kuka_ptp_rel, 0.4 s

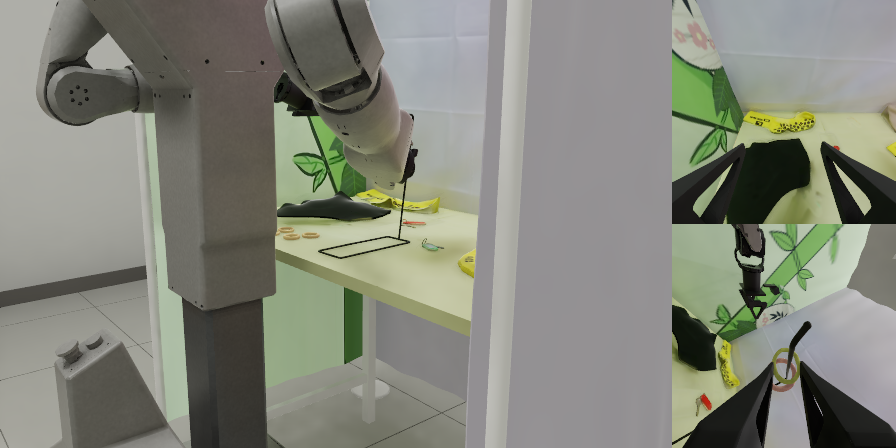R joints 26 -42 27 107 61 36 -40, 310 -89 278, 48 81 34, 15 -46 87, 31. L joints -31 3 3 -125 5 27 1, 442 242 273, 92 -2 -39, 0 -100 4, 89. Camera -518 -1061 338, 59 78 -22, 80 -60 -1

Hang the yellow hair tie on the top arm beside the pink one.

R: PTP_REL {A1 -0.14, A2 -0.01, A3 0.13, A4 -0.12, A5 -0.02, A6 0.04, A7 -0.12}
R: GRIP(55.8)
